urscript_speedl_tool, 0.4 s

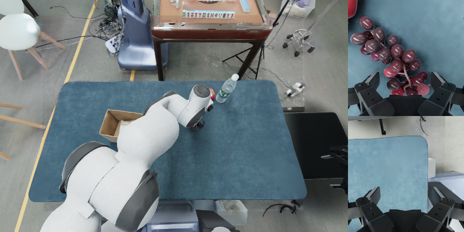R 551 574 32, 0 100 -3, -6 -3 -100, 85. L 113 847 325, 0 100 0, 61 0 -79, 85. Camera 874, 1 92 39, 100 -1 0

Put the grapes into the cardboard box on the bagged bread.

speedl(in_tool([0.000, 0.000, 0.000, 0.00, 0.00, 0.00]), a=5) # right
rq_move(0) # right
speedl(in_tool([-0.001, 0.001, -0.001, 0.00, 0.01, 0.00]), a=5) # left
rq_move(120) # left
